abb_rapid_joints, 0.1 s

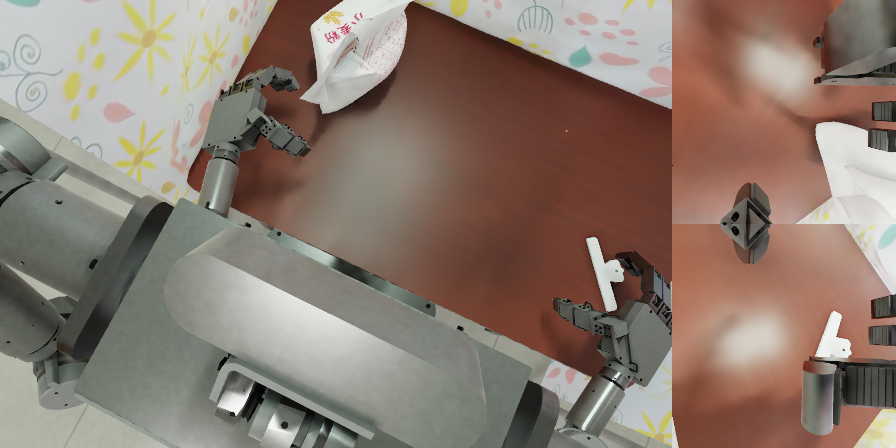R joints -151 56 -128 139 66 66 126, 281 -419 80, 29 50 -82, -70 69 17, 123, tips -60 -29 152, -104 -172 146, -78 -189 143, -6 -90 63. L joints 114 105 -50 -96 104 55 -119, 322 228 112, 19 -71 -68, 67 60 -44, 124, tips -61 49 146, -93 188 127, -71 214 122, -11 105 33. Camera 64 3 932, 15 7 -99, 44 -90 0
T_ROB_R: MoveAbsJ [-151.3,55.7,-128.4,139.0,66.1,65.8,125.9], vmax, fine, tool0;
T_ROB_R: g_MoveTo 123.3;
T_ROB_R: Set_thumb [-59.7,-29.3,151.6];
T_ROB_R: Set_index [-104.4,-171.7,145.7];
T_ROB_R: Set_middle [-77.9,-189.3,142.6];
T_ROB_R: Set_ring [-5.7,-89.7,62.9];
T_ROB_L: MoveAbsJ [114.2,105.2,-49.8,-95.5,103.9,55.1,-118.8], vmax, fine, tool0;
T_ROB_L: g_MoveTo 123.7;
T_ROB_L: Set_thumb [-61.4,49.4,146.1];
T_ROB_L: Set_index [-92.6,188.5,127.1];
T_ROB_L: Set_middle [-70.5,214.0,121.9];
T_ROB_L: Set_ring [-10.9,104.8,32.7];

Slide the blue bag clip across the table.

T_ROB_R: MoveAbsJ [-152.6,56.2,-128.5,139.2,65.1,67.2,124.1], vmax, fine, tool0;
T_ROB_R: g_MoveTo 123.2;
T_ROB_R: Set_thumb [-60.5,-29.5,151.8];
T_ROB_R: Set_index [-104.6,-172.0,145.6];
T_ROB_R: Set_middle [-77.8,-189.1,142.6];
T_ROB_R: Set_ring [-5.7,-89.7,63.0];
T_ROB_L: g_MoveTo 124.0;
T_ROB_L: Set_thumb [-61.3,50.0,145.9];
T_ROB_L: Set_index [-92.9,188.9,127.0];
T_ROB_L: Set_ring [-11.0,104.8,32.3];
